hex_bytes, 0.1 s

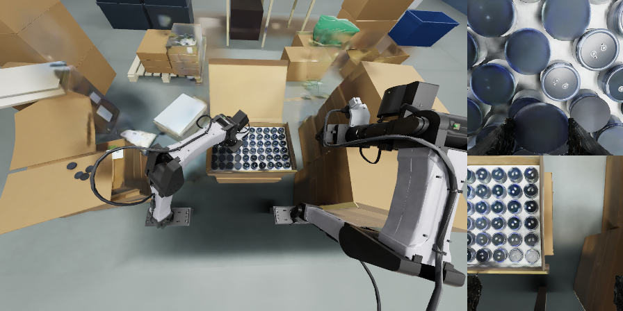R 348 418 221, -4 90 43, 100 4 1, 94. L 4 648 283, 13 99 10, 73 -3 -68, 39. Camera 752, 1 94 34, 100 -1 0

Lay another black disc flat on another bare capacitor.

80080080080080080000081081E84F7FC80880BA02
